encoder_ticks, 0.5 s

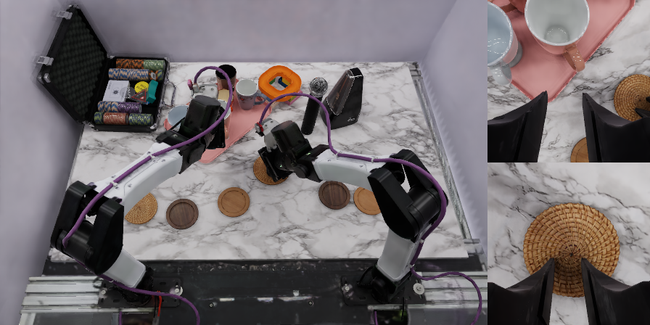R joints 37 104 59 -5 0 0, 340 -44 24, 50 39 -77, 61 -79 0, 30. L joints -30 88 62 -13 -15 -20, 385 125 140, 78 -14 -62, -10 -99 10, 40. Camera -165 47 947, 49 -1 -87, -1 -100 0
2467,3231,2718,1990,2047,2042,30,1710,3049,2753,1895,1873,1826,40

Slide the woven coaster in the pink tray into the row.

2568,3094,2520,1988,2106,2134,30,1615,3226,2852,1980,1523,1613,39
